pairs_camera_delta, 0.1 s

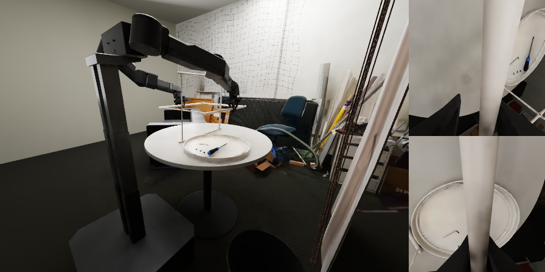R 214 -184 1152, 5 99 14, 74 6 -66, 14. L -197 -251 1387, 30 94 -16, 65 -32 -69, 41. Camera 409, 0 -95 -31

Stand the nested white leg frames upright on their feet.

R: position x=-2 y=+1 z=+2 rotation rx=+0.5 ry=-0.2 rz=-0.1 grip=-14 | L: position x=+3 y=-2 z=-2 rotation rx=+0.2 ry=+0.4 rz=-0.1 grip=-2
